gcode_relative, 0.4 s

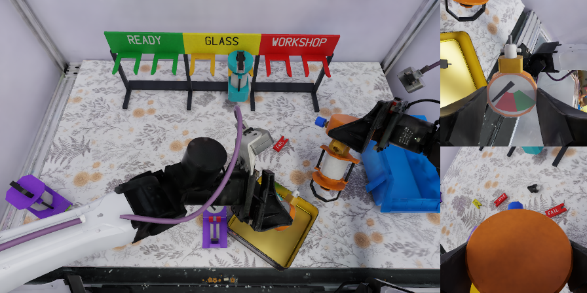R 338 -258 233, 65 69 -30, 51 -70 -49, 87. L 163 -103 219, 10 -94 -34, -63 -32 70, 56. Camera 14 7 708, 50 0 -87, 1 -100 1

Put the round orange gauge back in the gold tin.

T1 G91 G1 X-0.5 Y1.0 Z0.7 A0.1 B0.1 C0.4 S46.7
T2 G91 G1 X3.7 Y3.7 Z-18.1 A10.2 B-10.2 C-9.9 S15.3
